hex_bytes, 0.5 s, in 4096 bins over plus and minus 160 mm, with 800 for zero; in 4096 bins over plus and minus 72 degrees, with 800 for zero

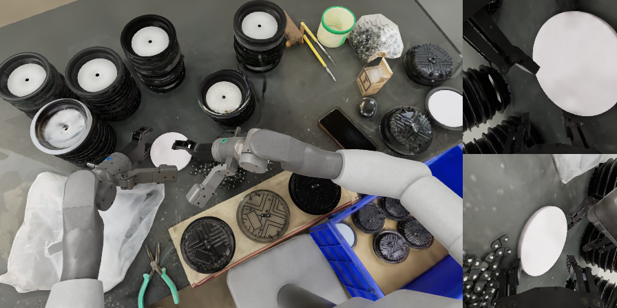R -130 752 262, -70 67 23, -64 -74 22, 62. L -235 754 302, 20 67 71, -19 74 -64, 44. Camera 790, -1 95 32, 100 1 0

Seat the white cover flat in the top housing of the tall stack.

801A6E5D38027FF7FF23A8065905D0800800800633
